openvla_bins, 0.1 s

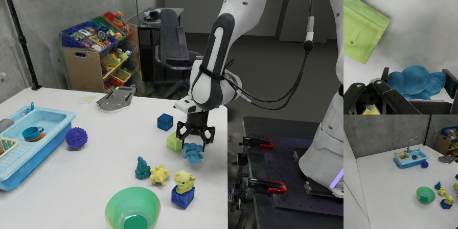R 82 131 901, -9 91 40, 98 15 -13, 75. Camera 646, 0 -84 -54

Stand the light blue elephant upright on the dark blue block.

120 111 134 137 136 125 103
